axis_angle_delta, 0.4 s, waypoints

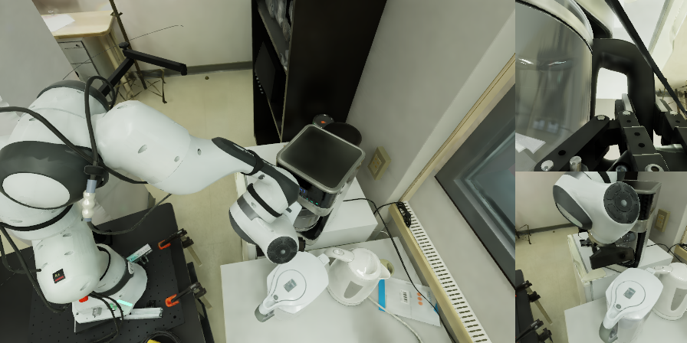R 515 52 150, 18 71 -69, -98 21 -4, 21. Camera 325 -369 943, 21 57 -80, 94 -35 0

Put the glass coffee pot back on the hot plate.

position: 1.9 1.1 -1.6; rotation: 0.24 0.94 0.24 1.8; gripper: 0.0
